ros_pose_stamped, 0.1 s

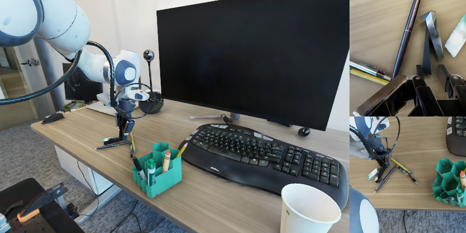R 650 298 14, -24 5 -97, 21 98 0, 28. Camera 258 -332 388, 70 60 -38, 64 -77 -4
pose: {position: {x: 0.6499, y: 0.2981, z: 0.0137}, orientation: {x: -0.107, y: -0.987, z: -0.012, w: 0.121}}
gripper: {position: 0.0278}

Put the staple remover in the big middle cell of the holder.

pose: {position: {x: 0.6507, y: 0.2999, z: 0.0158}, orientation: {x: -0.105, y: -0.987, z: -0.014, w: 0.123}}
gripper: {position: 0.0271}
